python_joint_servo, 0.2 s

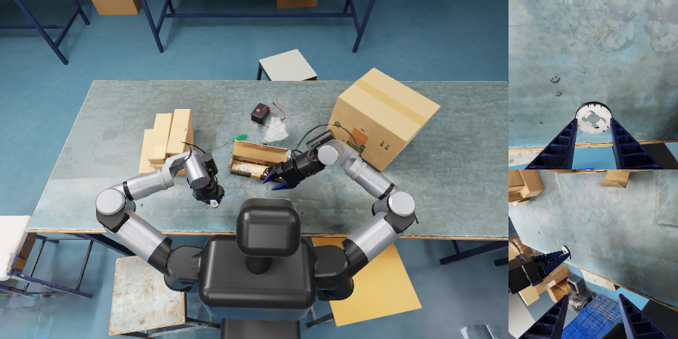R joints -79 -74 52 -103 -133 66 -37, 337 -43 166, -6 73 -68, -19 -67 -71, 53. L joints -91 83 -69 -123 106 82 24, 298 188 74, 3 -9 -100, 3 -100 9, 36. Camera -123 -6 1112, 49 2 -87, 2 -100 -2
right.servo_j([-1.379, -1.286, 0.916, -1.802, -2.326, 1.158, -0.654])
right.gripper.move(0.053)
left.servo_j([-1.596, 1.445, -1.204, -2.141, 1.856, 1.432, 0.422])
left.gripper.move(0.036)

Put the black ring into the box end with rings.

right.servo_j([-1.329, -1.293, 0.896, -1.810, -2.370, 1.125, -0.682])
right.gripper.move(0.054)
left.servo_j([-1.554, 1.492, -1.121, -2.169, 1.896, 1.362, 0.466])
left.gripper.move(0.030)
